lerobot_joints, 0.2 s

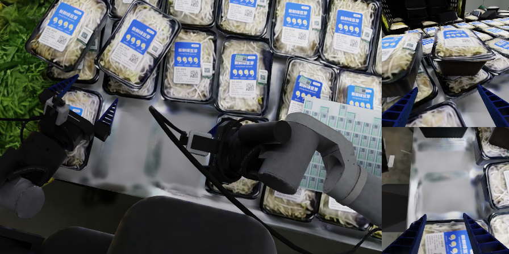R joints -46 -49 53 -123 -66 68 -110, 271 -14 123, -1 54 -84, 100 3 1, 66. L joints 24 47 -19 -113 62 -11 120, 354 249 110, 91 -32 -26, -33 -94 0, 103. Camera 143 -12 1122, 17 4 -98, 21 -98 0
{"right_j1.pos": -46.4, "right_j2.pos": -49.4, "right_j3.pos": 52.7, "right_j4.pos": -122.6, "right_j5.pos": -66.5, "right_j6.pos": 68.3, "right_j7.pos": -109.9, "right_grip.pos": 64, "left_j1.pos": 23.5, "left_j2.pos": 47.0, "left_j3.pos": -19.0, "left_j4.pos": -112.9, "left_j5.pos": 61.9, "left_j6.pos": -10.8, "left_j7.pos": 120.1, "left_grip.pos": 99}

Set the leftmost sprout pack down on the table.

{"right_j1.pos": -46.4, "right_j2.pos": -49.4, "right_j3.pos": 52.7, "right_j4.pos": -122.6, "right_j5.pos": -66.5, "right_j6.pos": 68.3, "right_j7.pos": -109.9, "right_grip.pos": 64, "left_j1.pos": 23.0, "left_j2.pos": 51.0, "left_j3.pos": -20.4, "left_j4.pos": -111.5, "left_j5.pos": 62.6, "left_j6.pos": -14.1, "left_j7.pos": 117.4, "left_grip.pos": 100}
